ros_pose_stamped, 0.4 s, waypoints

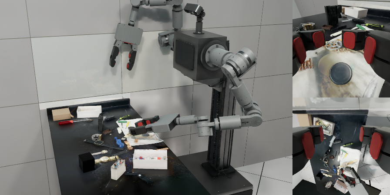R 379 -397 319, 28 2 -96, -96 -2 -28, 106. L 420 9 39, 66 -68 -31, -73 -69 -5, 9. Camera 943 1678 870, -32 -88 -34, -94 34 0
right_pose: {position: {x: 0.3789, y: -0.3973, z: 0.3190}, orientation: {x: -0.708, y: 0.692, z: -0.093, w: 0.107}}
right_gripper: {position: 0.1060}
left_pose: {position: {x: 0.4204, y: 0.0086, z: 0.0392}, orientation: {x: 0.738, y: -0.333, z: 0.547, w: 0.215}}
left_gripper: {position: 0.0094}

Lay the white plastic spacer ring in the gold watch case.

right_pose: {position: {x: 0.3798, y: -0.3990, z: 0.3201}, orientation: {x: -0.708, y: 0.692, z: -0.093, w: 0.107}}
left_pose: {position: {x: 0.4205, y: 0.0087, z: 0.0391}, orientation: {x: 0.738, y: -0.333, z: 0.547, w: 0.215}}
left_gripper: {position: 0.0494}
